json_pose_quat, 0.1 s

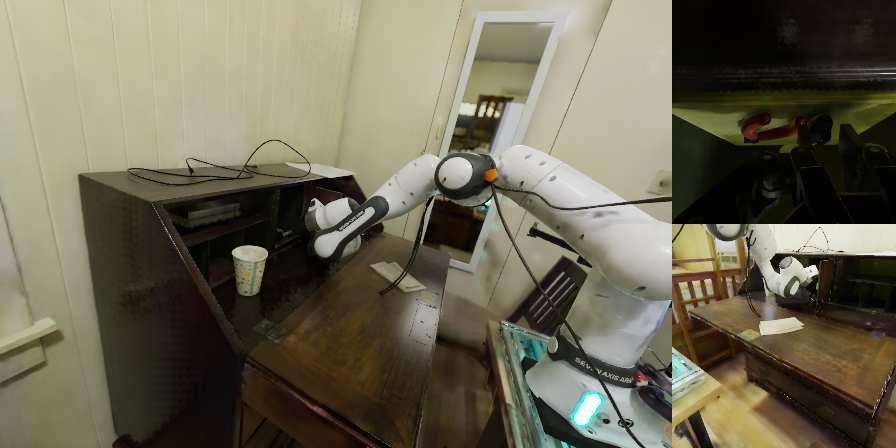R 860 -205 25, 82 -8 -56, 10 100 0, 26. Camera 353 600 427, 32 -89 -32, -91 -38 16
{"arm": {"position": [0.860, -0.205, 0.025], "rotation": [0.467, 0.043, 0.883, -0.024], "gripper": 0.026}}

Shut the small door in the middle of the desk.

{"arm": {"position": [0.820, -0.204, 0.049], "rotation": [0.457, 0.079, 0.886, -0.017], "gripper": 0.027}}
